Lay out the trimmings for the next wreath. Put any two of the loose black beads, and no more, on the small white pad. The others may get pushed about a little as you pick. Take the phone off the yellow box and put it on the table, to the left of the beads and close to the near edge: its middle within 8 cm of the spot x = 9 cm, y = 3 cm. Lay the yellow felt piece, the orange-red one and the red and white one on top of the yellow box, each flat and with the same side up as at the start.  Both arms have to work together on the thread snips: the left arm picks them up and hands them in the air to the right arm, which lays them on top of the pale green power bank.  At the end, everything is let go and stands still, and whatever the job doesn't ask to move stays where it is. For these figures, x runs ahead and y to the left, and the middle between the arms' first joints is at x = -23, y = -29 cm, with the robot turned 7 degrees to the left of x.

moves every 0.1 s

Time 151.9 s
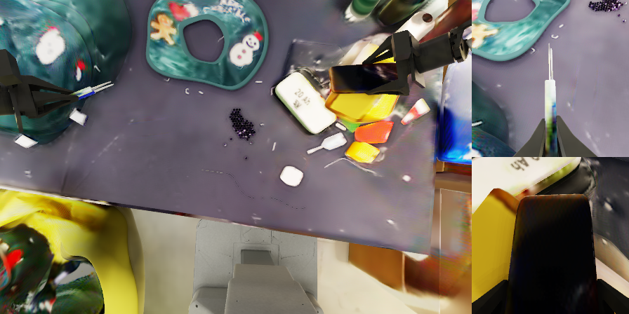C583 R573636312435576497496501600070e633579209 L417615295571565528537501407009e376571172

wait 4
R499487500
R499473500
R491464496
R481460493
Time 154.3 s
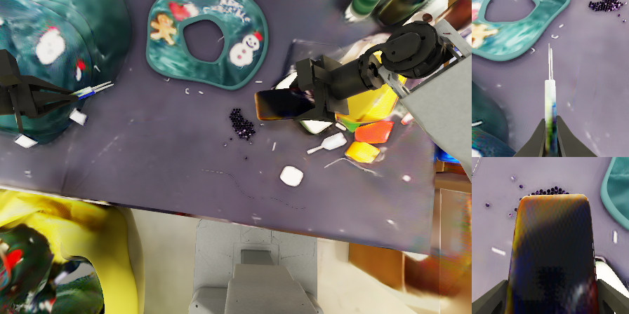C583 R527626294437578494492501600070e623588208 L417615295571565528537501407009e376571172

R469494488
R471496489e483510500
R472497489e483510499
R471497488
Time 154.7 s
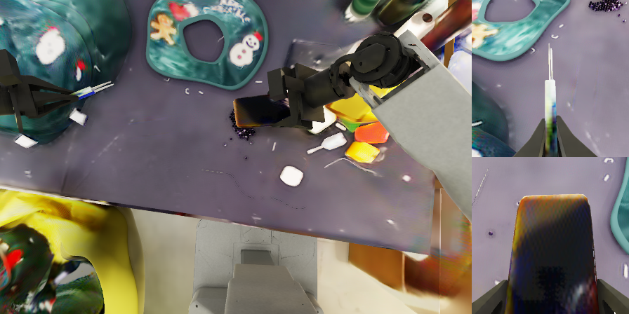C583 R515626290437577494492500600070e617591208 L417615295571565528537501407009e376571172

R471499487
R472499488
R471499488
R471499487
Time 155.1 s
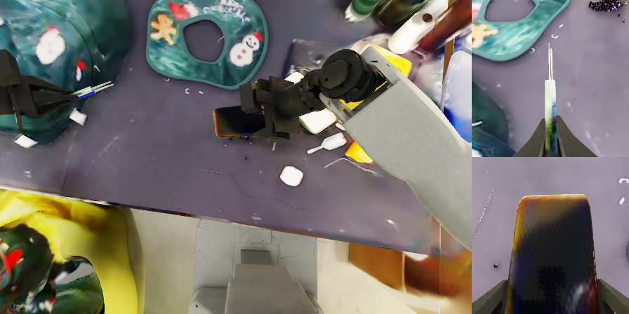C583 R504628285437578494491501600070e611595208 L417615295571565528537501407009e376571172

R472499488
R472499488
R472500488
R471500488499498501490
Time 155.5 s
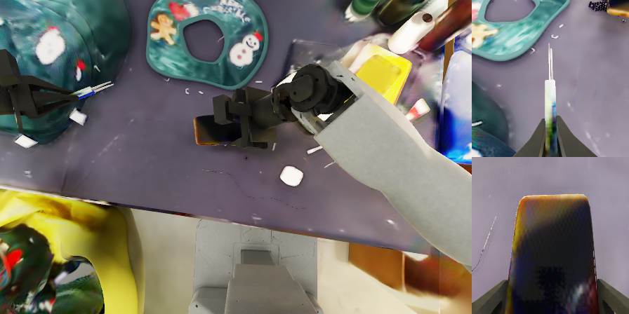C583 R493630281437577494491501600070e604597208 L417615295571565528537501407009e376571172

R471500488
R473501490
R470500489
R467501487
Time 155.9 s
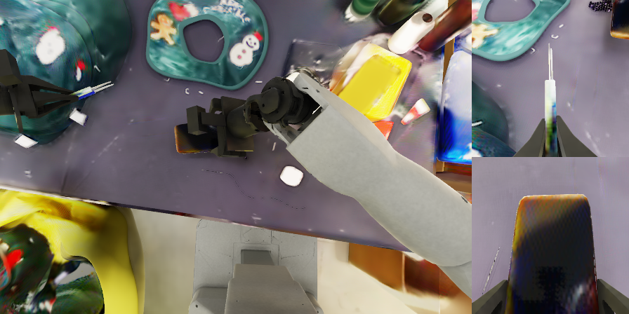C583 R482631278437577494491500600070e597600208 L417615295571565528537501407009e376571172

R464502485
R475500489
R478499490e481507494
R477501489e480507493
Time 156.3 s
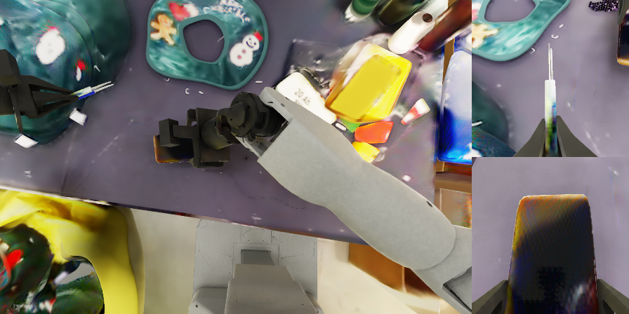C583 R471633273437577493490500599070e588602208 L417615295571565528537501407009e376571172

R474502490
R470501487
R471500488
R471500487
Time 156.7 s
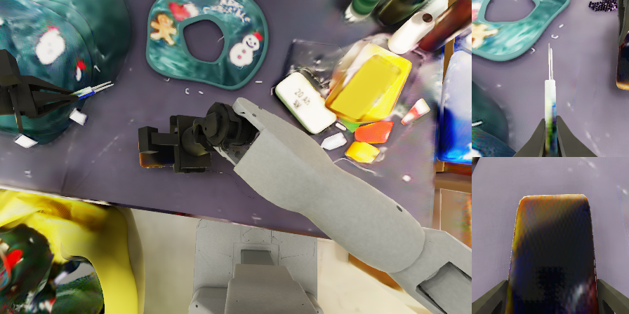C583 R460635270437577494491500600070e580604206 L417615295571565528537501407009e376571172

R472502488
R473504489
R484502493
R488505494e486504491
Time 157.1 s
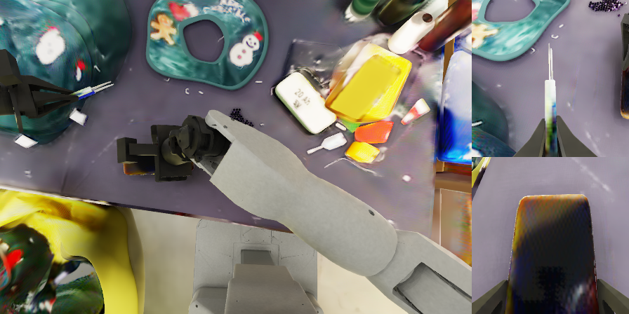C583 R451637265437577493490500600070e573605205 L417615295571565528537501407009e376571172

R489510495e486504489
R488511496
R492505494
R498504498
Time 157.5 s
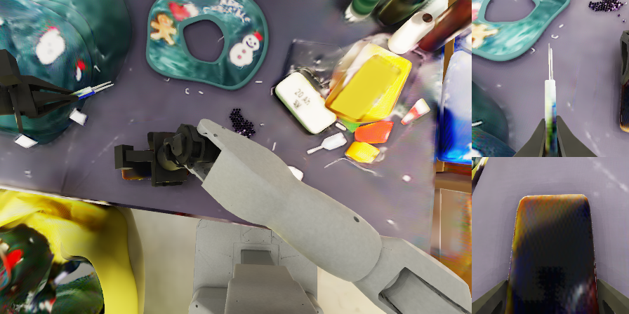C583 R448642263437578493490501600070e569606202 L417615295571565528537501407009e376571172

R499504501
R500506502
R501506501
R500504500
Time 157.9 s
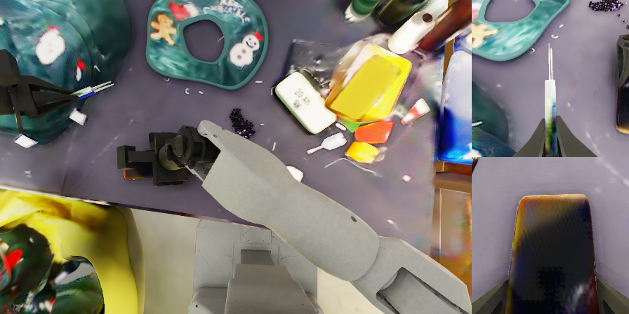C583 R448645264437578493490501599070e568607201 L417615295571565528537501407009e376571172

R500505500e495502494
R500506500e495502493
R500504500
R501502499
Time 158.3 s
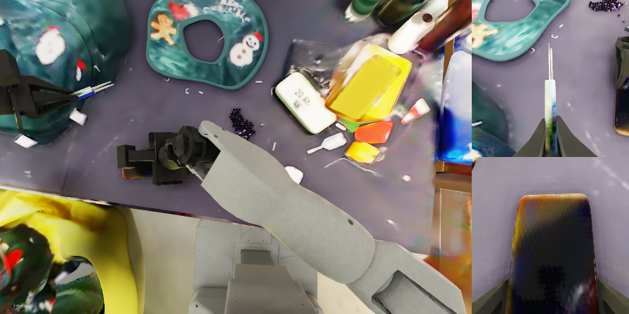C583 R447645264436577493490500600070e566607200 L417615295571565528537501407009e376571172

R502501500
R502501500
R502500501
R502500501
R502501500
R502501500
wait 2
R500501500500499500521
R500500500500499500521
